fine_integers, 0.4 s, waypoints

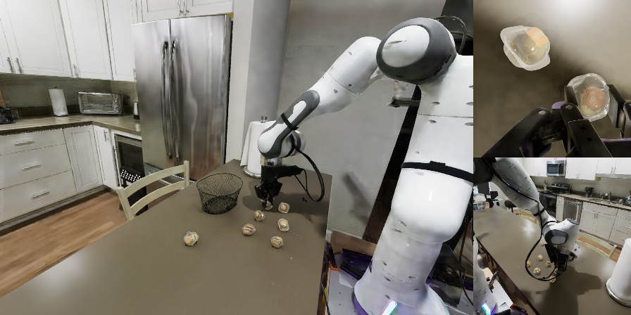R 409 -167 24, -9 13 -99, 50 86 7, 31. Camera 224 558 483, 40 -85 -33, -89 -45 7
40892,-16677,2403,-7736,-29185,-1612,3131

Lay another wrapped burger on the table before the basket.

40875,-16698,2842,-7667,-29152,-1626,5212
